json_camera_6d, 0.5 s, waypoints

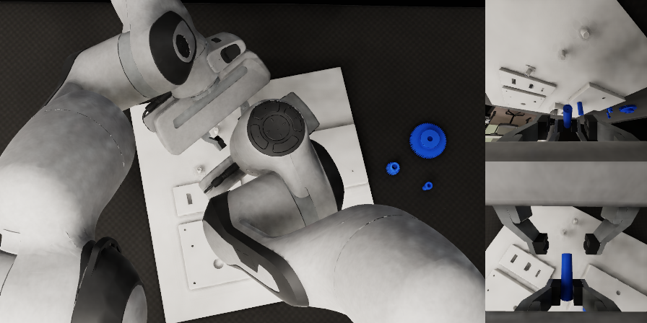R 16 -10 1052, -8 11 99, 76 -63 13, 13. L -17 -48 1053, 47 69 54, 77 -63 13, 42. Camera 1121, 0 -21 -98
{"right": {"position": [0.016, -0.010, 1.052], "rotation": [-0.640, -0.768, 0.028, 0.764, -0.632, 0.132], "gripper": 0.013}, "left": {"position": [-0.017, -0.048, 1.053], "rotation": [-0.436, -0.352, 0.828, 0.765, -0.629, 0.135], "gripper": 0.042}}

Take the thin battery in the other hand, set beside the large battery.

{"right": {"position": [0.015, -0.010, 1.052], "rotation": [-0.641, -0.767, 0.027, 0.763, -0.632, 0.133], "gripper": 0.000}, "left": {"position": [-0.009, -0.035, 1.063], "rotation": [-0.435, -0.351, 0.829, 0.766, -0.628, 0.136], "gripper": 0.042}}
